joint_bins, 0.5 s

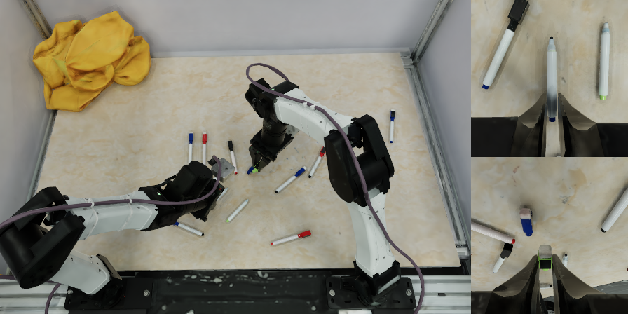R joints 32 122 96 -63 -3 74, 321 -59 60, -3 6 -100, -68 -73 -3, 12. L joints -48 84 32 3 -5 -3, 225 69 34, 49 -45 -75, -68 -74 0, 8. Camera -162 -22 975, 48 3 -87, 0 -100 -3

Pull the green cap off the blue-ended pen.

128 128 128 128 127 127 0 129 133 126 129 130 129 0
